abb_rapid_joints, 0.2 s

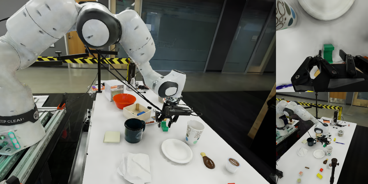R joints -7 53 19 -90 -20 139 -68, 667 115 26, -3 2 -100, -100 2 3, 59. Camera 355 -509 531, 18 90 -40, 98 -16 9
MoveAbsJ [-7.0,52.7,18.8,-90.5,-20.2,138.7,-67.7], vmax, fine, tool0;
g_MoveTo 58.7;

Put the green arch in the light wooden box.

MoveAbsJ [-5.7,53.1,17.4,-90.1,-21.6,140.5,-66.2], vmax, fine, tool0;
